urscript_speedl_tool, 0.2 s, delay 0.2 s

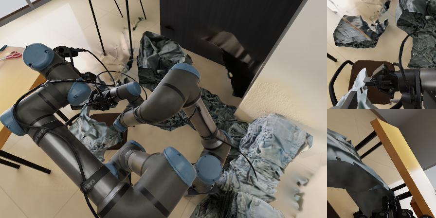R -433 836 550, -93 36 -7, -34 -77 54, 9. L -367 608 517, -5 88 47, 99 0 11, 87. Camera 1578, -1 85 52, 100 1 0

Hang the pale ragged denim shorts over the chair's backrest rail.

speedl(in_tool([-0.157, -0.169, -0.066, -0.03, -0.06, 0.17]), a=5) # right
rq_move(255) # right
speedl(in_tool([0.000, 0.000, 0.000, 0.00, 0.00, 0.00]), a=5) # left
rq_move(1) # left
